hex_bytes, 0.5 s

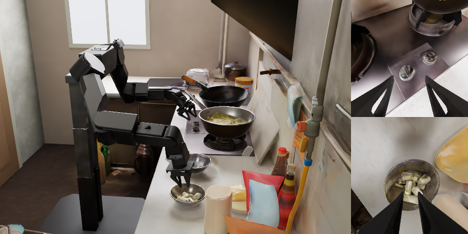R 36 758 1284, 21 98 4, 94 -19 -29, 30. L 103 775 2122, 58 70 -42, -59 0 -81, 68. Camera 830, 0 34 94, 100 0 0

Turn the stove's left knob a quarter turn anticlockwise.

81680581A7F282480BB237F67FC8417967AF87C52B
